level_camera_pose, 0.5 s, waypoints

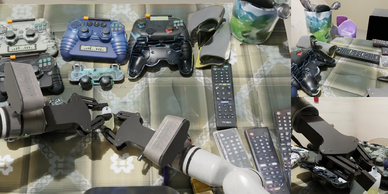R -53 846 345, -79 35 50, 54 0 84, 27. L -61 789 346, 81 49 33, 37 0 -93, 18. Camera 873, 3 90 44, 100 -3 0
R487712336421535550554500584027 L485697336581549533537500407018

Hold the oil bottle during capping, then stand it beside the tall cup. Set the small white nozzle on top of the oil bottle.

R487712336421535550554500584000 L485699336580549533538501407031
